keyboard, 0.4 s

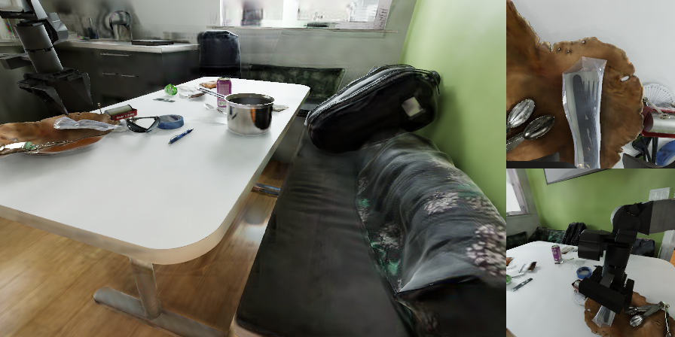R -481 195 682, 3 99 14, 33 -14 93, 74. Camera 299, 2 48 87, 100 -4 0

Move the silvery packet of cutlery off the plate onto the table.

-
